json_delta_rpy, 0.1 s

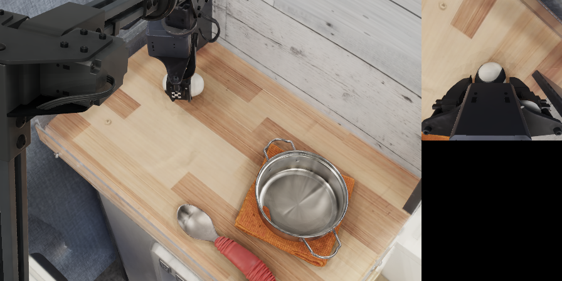R 349 153 34, 2 1 -100, 81 58 2, 49. Camera 35 -168 595, 40 35 -84, 66 -75 0

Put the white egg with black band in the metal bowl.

{"arm": {"position": {"x": 0.3, "y": 0.0, "z": -0.5}, "rotation": {"roll": -0.1, "pitch": -0.1, "yaw": 0.1}, "grip": 0.29}}
